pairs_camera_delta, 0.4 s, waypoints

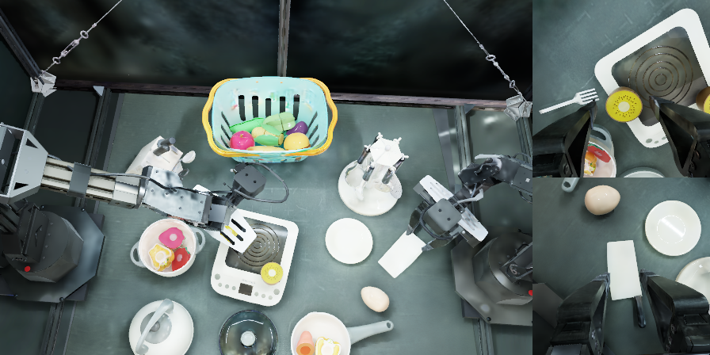R 303 122 970, -48 64 60, -63 -72 27, 32. L -74 103 990, 17 23 96, 74 61 -28, 61. Camera 1020, 0 -41 -91

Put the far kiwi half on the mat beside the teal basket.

R: position x=+0 y=+0 z=+0 grip=+1 | L: position x=-1 y=+12 z=+16 rotation rx=-0.1 ry=+0.1 rz=+0.5 grip=+1
